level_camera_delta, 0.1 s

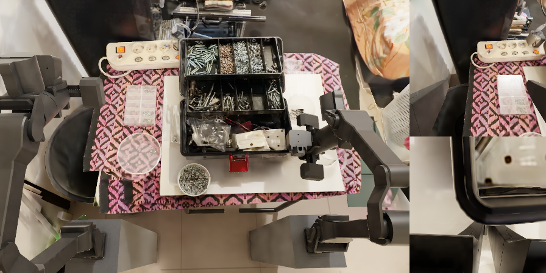R 278 830 269, -30 95 1, 5 0 100, 3. L -301 591 363, 0 64 77, 100 0 0, 86. Camera 848, 1 93 36, 100 -1 0

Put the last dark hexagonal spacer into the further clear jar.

R510470517500496496497 L500500500500500500500
